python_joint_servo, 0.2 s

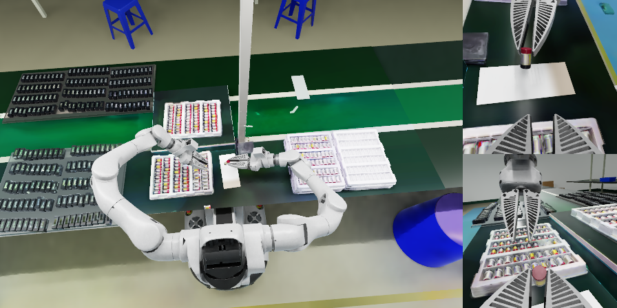R joints -61 -60 -45 -88 50 4 56, 499 -57 107, 18 94 -29, 97 -22 -9, 18. L joints -19 49 129 -87 -59 5 -56, 488 81 111, -14 -61 -78, -99 9 10, 26. Camera -183 -22 1393, 49 -3 -87, -8 -100 -1
right.servo_j([-1.059, -1.040, -0.792, -1.530, 0.875, 0.066, 0.973])
right.gripper.move(0.018)
left.servo_j([-0.338, 0.847, 2.252, -1.523, -1.031, 0.082, -0.983])
left.gripper.move(0.026)

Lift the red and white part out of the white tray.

right.servo_j([-1.024, -1.101, -0.778, -1.588, 0.879, -0.044, 0.927])
right.gripper.move(0.013)
left.servo_j([-0.370, 0.828, 2.247, -1.517, -0.981, 0.167, -1.015])
